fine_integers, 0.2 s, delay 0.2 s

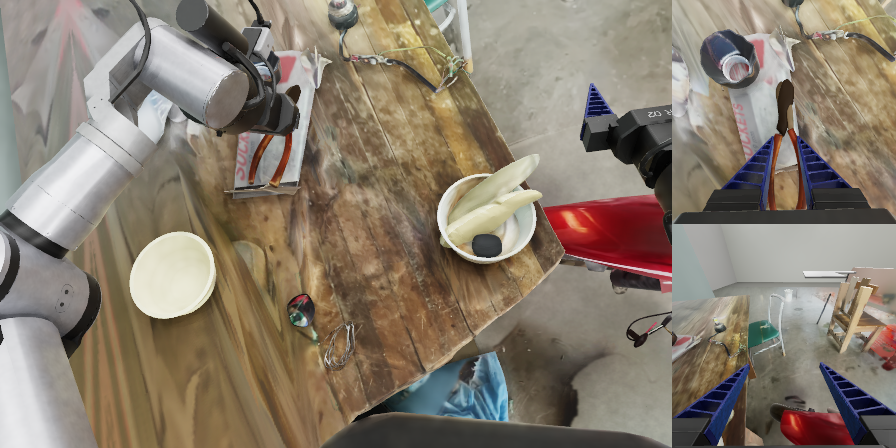R 542 -230 191, 96 12 -27, 13 -99 1, 103. L 575 245 81, 42 -6 -91, -16 -99 -1, 35. Camera 144 -2 714, 38 20 -90, 8 -98 -18
54209,-23028,19140,-24393,-1638,-18592,10340,57536,24463,8065,30371,-2433,6685,3491

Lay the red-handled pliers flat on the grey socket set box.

54209,-23028,19140,-24393,-1638,-18592,10340,61260,26158,6858,30228,-2498,6681,0
